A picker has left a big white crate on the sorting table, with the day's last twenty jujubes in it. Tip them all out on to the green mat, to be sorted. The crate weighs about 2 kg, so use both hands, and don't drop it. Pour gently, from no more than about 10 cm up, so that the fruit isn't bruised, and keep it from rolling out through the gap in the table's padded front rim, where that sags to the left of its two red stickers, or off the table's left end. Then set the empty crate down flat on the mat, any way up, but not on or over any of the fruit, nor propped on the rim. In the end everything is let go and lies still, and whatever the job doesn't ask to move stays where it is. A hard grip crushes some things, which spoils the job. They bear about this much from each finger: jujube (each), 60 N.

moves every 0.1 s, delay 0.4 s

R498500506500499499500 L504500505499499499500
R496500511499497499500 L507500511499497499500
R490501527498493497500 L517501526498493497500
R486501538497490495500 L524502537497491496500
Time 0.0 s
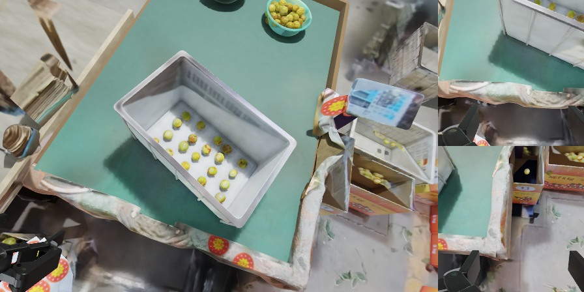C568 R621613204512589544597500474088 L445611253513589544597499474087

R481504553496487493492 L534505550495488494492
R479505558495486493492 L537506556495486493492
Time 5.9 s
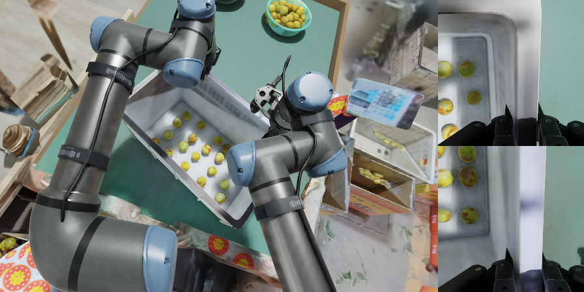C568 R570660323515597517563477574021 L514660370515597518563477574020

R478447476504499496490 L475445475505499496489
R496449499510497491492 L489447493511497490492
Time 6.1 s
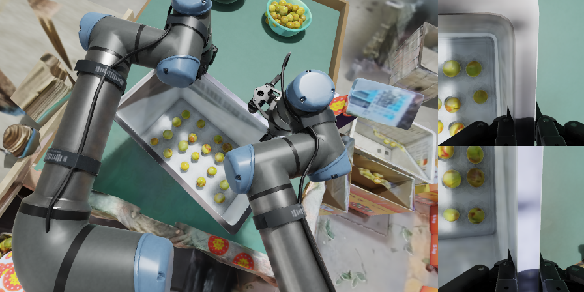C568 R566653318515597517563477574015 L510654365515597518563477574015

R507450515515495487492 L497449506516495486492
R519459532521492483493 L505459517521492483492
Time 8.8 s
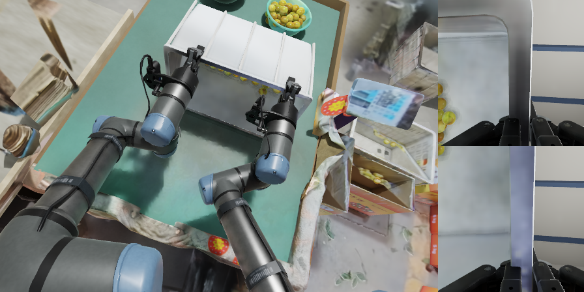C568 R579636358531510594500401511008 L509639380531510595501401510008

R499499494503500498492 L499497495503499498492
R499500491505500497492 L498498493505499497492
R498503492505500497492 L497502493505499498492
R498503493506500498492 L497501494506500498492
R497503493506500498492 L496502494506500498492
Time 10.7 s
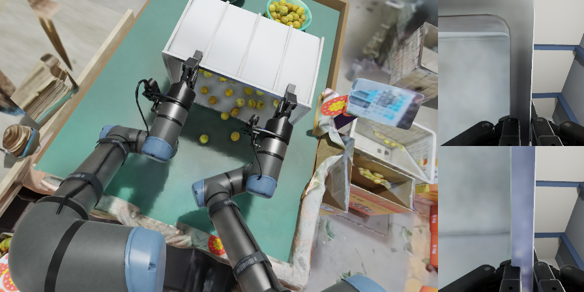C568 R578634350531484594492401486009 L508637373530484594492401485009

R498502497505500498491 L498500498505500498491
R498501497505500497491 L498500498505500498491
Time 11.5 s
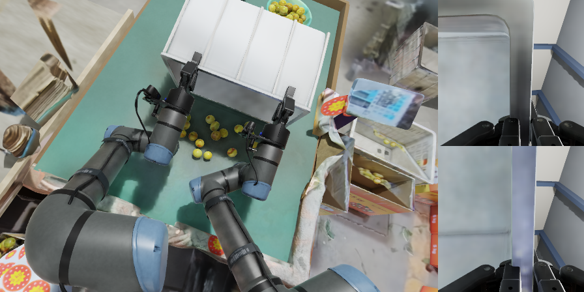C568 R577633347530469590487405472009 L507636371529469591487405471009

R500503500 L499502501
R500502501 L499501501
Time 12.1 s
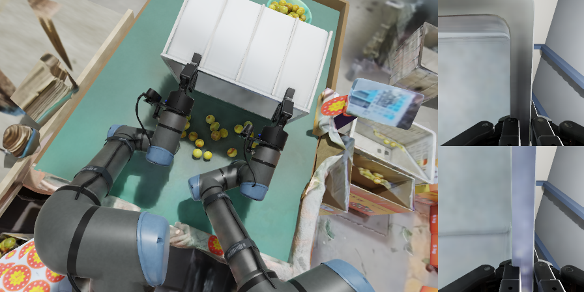C568 R577633347530464589486407467009 L507636370529464589486407467009

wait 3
R501500507497500500491 L500499506498500500490
R503499513495500500491 L501498512496500501490
R507497529489500503491 L506496527491500503490
R512494540486500505491 L511493538487500505490
R515496548483500507491 L514494546484500506490
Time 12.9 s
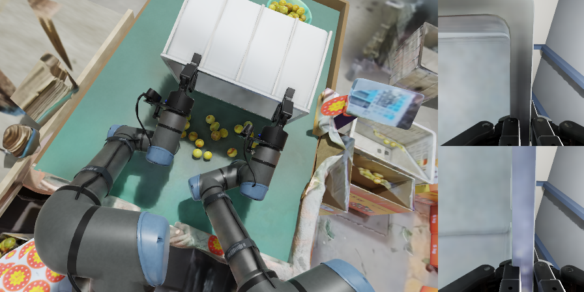C568 R577634347529465589486406468010 L507636371529465589486406468009

R516499547484500506491 L514497545483500506490
R515504547483500506491 L514502545483500505490
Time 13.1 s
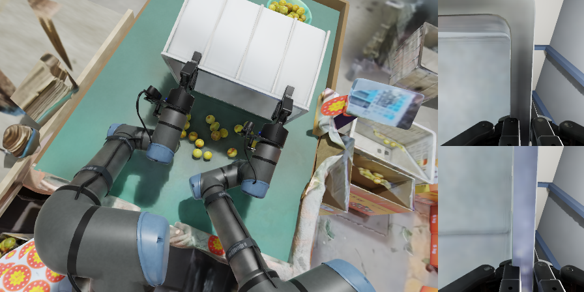C568 R578634352529470591486405473010 L508637375529470591487405472009

R515509547483500506491 L514506545483500506490
R513516543484501505491 L512511541486500505491
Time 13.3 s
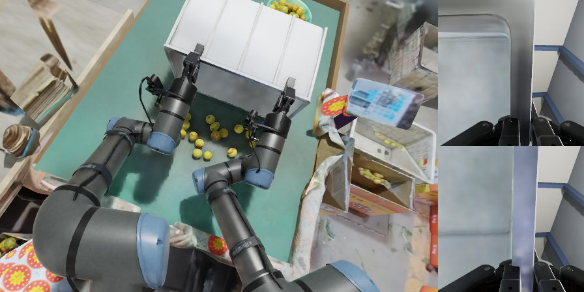C568 R580634361530482594490402484010 L510636384530481594491402483010

R512517538487501505491 L511515536487500505490
R510516529490501504491 L509514527490500503491
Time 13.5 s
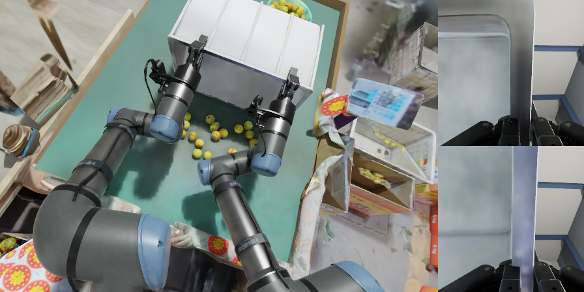C568 R583634369531493595494400494010 L513637392530493595494400494009

R508514523491500503492 L508512522491500503491
R505511515494500502492 L505509514495500502491
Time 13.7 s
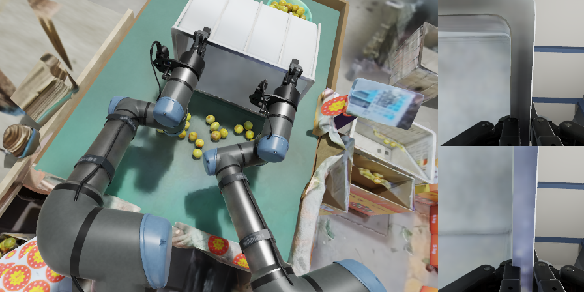C568 R585636378531504595497400505009 L515639400530504595498400505009

R504508510496500501492 L503505509497500502491
R502506505 L502503504499500501492
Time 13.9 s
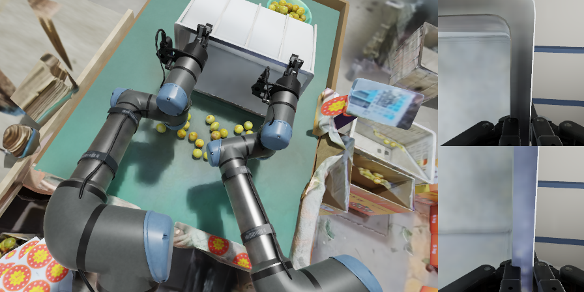C568 R586639384531512594500401512009 L516641406530511595500401512009

R501506502 L501502502499500500492
R501506501 L501502500499500500492
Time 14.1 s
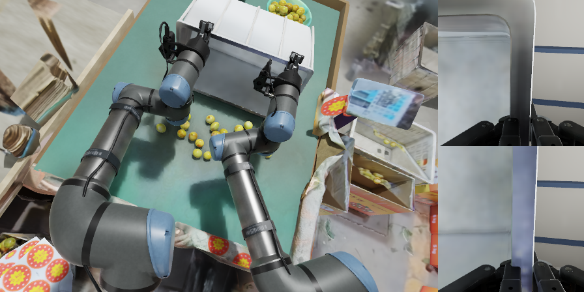C568 R587640387531516594501401517008 L517643409530516594501401516008

R501506500
R501506500
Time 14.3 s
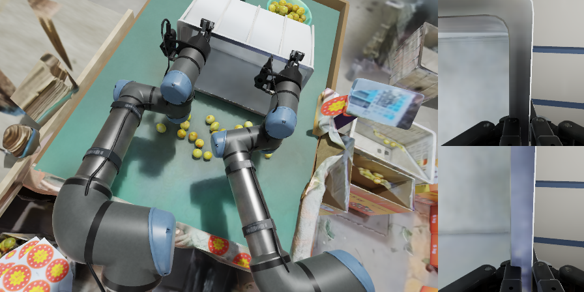C568 R588640388531517594502402517008 L517643410530517594502401517008

R501505500
R501504501
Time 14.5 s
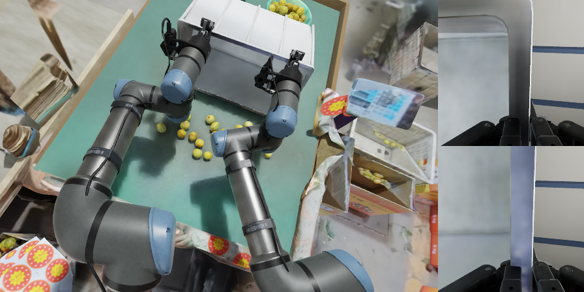C568 R588640388531517594502402517008 L517644410530517594502401517008

R501504501
R500504500
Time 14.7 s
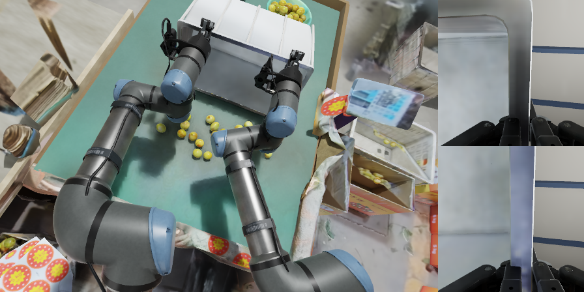C568 R588641388531517594502402517008 L517644410530517594502402517008

R500504500
R500504500
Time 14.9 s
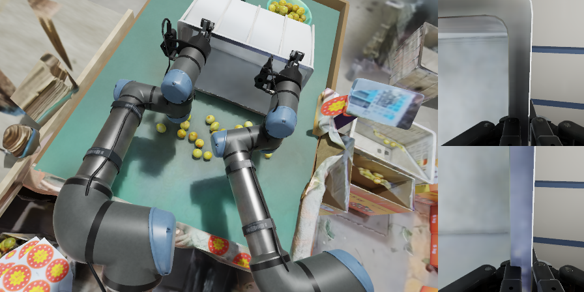C568 R588641388531517594502402518008 L517644410530517594502402518008

R500503500
R500503500
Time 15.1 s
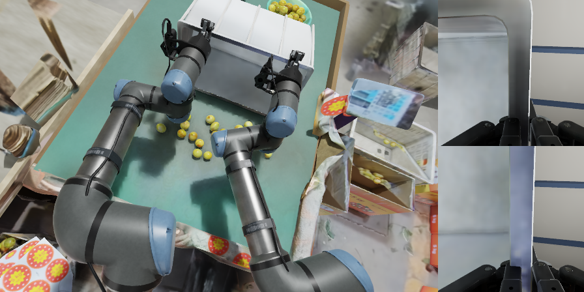C568 R588641388531517594502402518008 L518644410530517594502402518008

R500503500499500500540 L500498500501500500540
R500503500499500500540 L500499500501500500540
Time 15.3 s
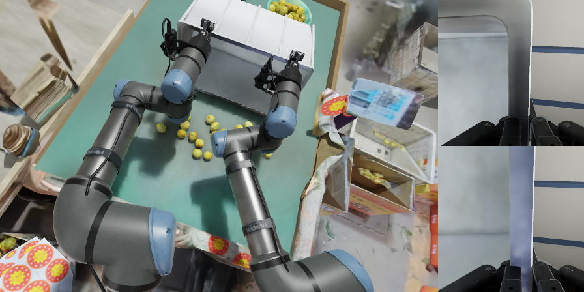C568 R588641388531517594502402518008 L518644410530518594502402518008

R500503500499500500540 L500499500501500500540
R499500500500500500540 L500502500499500500540
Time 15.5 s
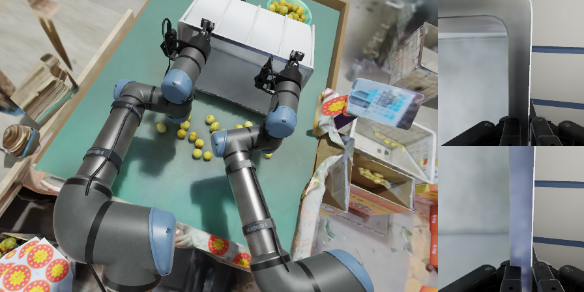C568 R588641388531517594502402518008 L518644410530518594502402518008

R498498496500500500529 L499502496499500500529
R496497492500500500515 L497501492499500500516
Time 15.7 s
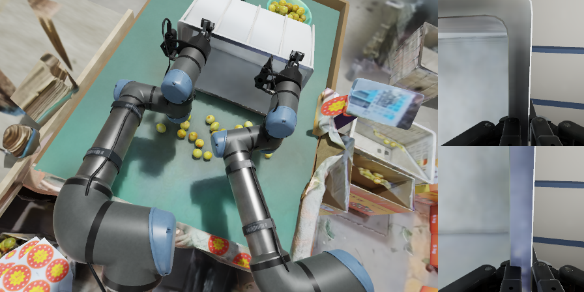C568 R588642388531518593502402518020 L517643410530516594502401517020

R492495480 L493499480
R489492471 L489496471
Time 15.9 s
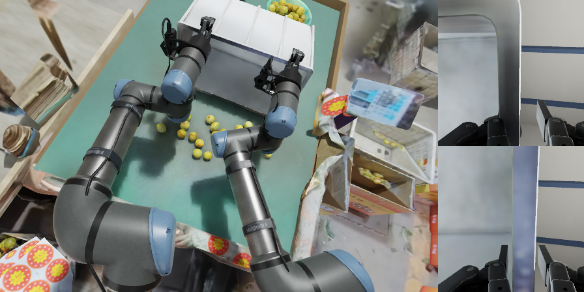C568 R588642388531518593502402518046 L517643410530517594502401517045

R487488459499500501500 L484492460499500500500
R486485454498500501500 L482489457498500501500
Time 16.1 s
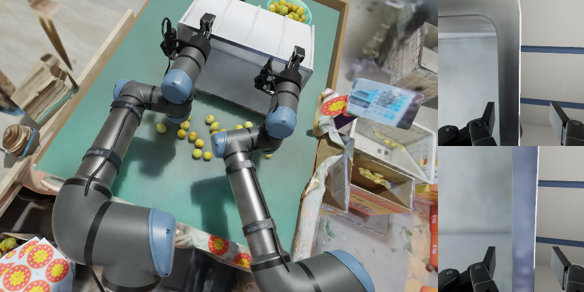C568 R588642387531518593502402519062 L517643409530517594502402517061

R489478449492500503500 L477483455492500503500
R493473449488500504500 L473477456488500504500
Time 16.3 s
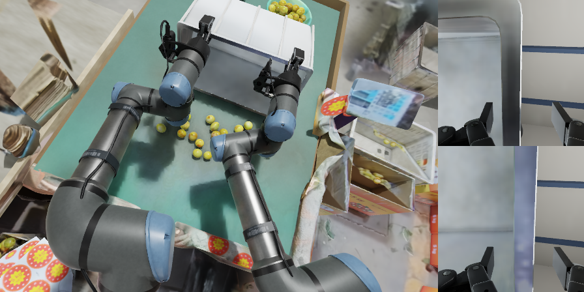C568 R586641382531518593502402519062 L516642404530517594502402517061

R499468452484500506500 L470472461483500506500
R501468456483500507500 L471472466482500506500
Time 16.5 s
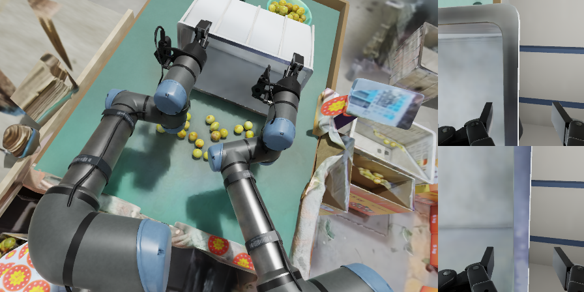C568 R584639374531520593502402520062 L513640396530518594502402519061

R502475468485500506500 L478478477485500505500
R502482478489500504500 L484485485489500504500
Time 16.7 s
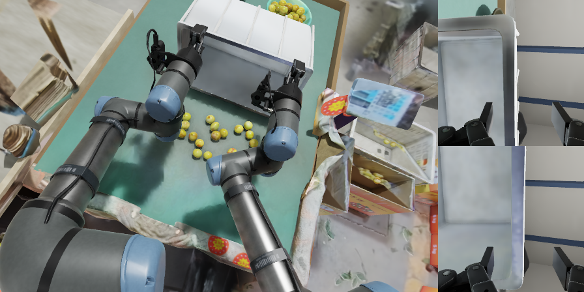C568 R583635364531527591504404527062 L508636388529526592505404526061

R501492491495500501500 L493495495495500502500
R501496496 L496498498
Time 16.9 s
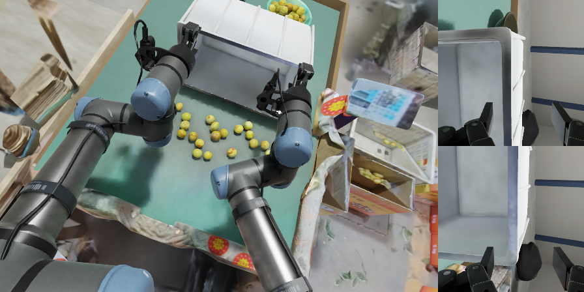C568 R583629356529538588508408538062 L503631381528538588509407537061

L499502501
L499504501
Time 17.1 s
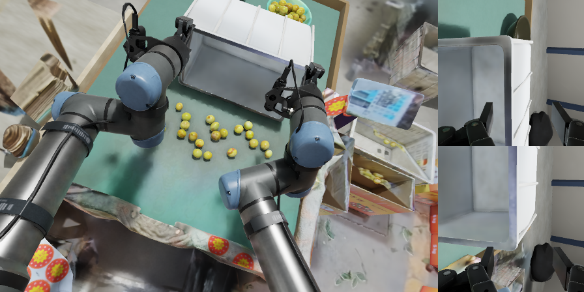C568 R583626352528546584511411545062 L500627378527545585511411544061

L500503501
L500503501
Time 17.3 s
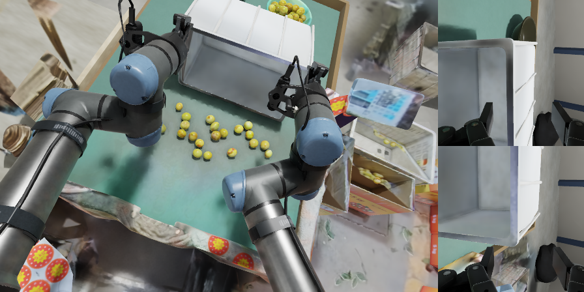C568 R583624351528547583511412546062 L499626377527546585511411545061

L500503501
L500502500
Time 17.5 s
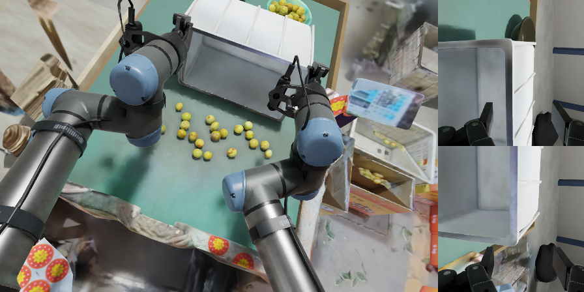C568 R583625351528547583511412546062 L499626377527546585511411545061

hold
hold
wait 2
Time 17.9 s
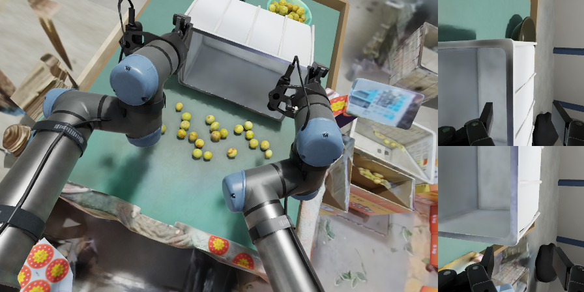C568 R583625351528547583511412546062 L499627377527546585511411545061

hold
hold
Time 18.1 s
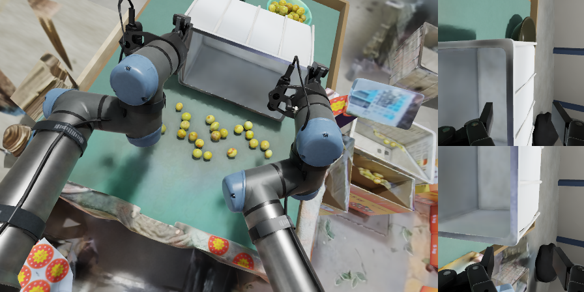C568 R583625351528547583511412546062 L499627377527546585511411545061

hold
hold
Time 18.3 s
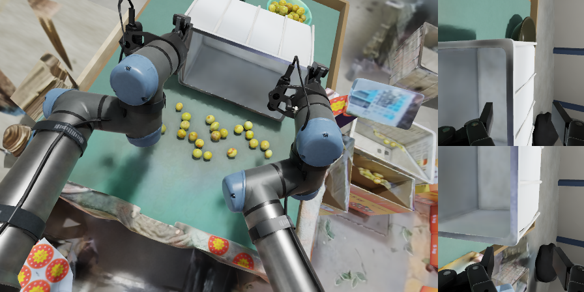C568 R583625351528547583511412546062 L499627377527546585511411545061

hold
hold
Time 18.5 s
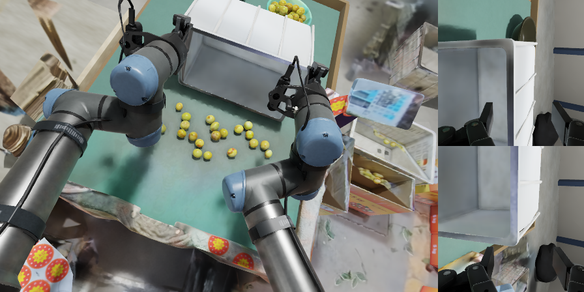C568 R583625351528547583511412546062 L499627377527546585511411545061

hold
hold
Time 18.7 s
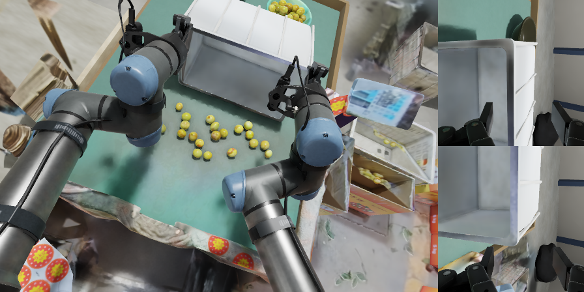C568 R583625351528547583511412546062 L499627377527546585511411545061

hold
